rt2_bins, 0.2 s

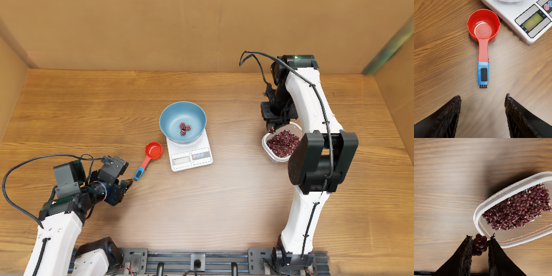R 397 -240 144, -10 -1 -100, 7 -100 0, 15. L 231 242 86, 55 -31 -77, -48 -88 0, 51. Camera 13 -18 799, 46 -1 -89, 0 -100 1

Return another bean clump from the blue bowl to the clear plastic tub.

0 126 107 122 127 121 111 226 128 128 128 128 128 128 120
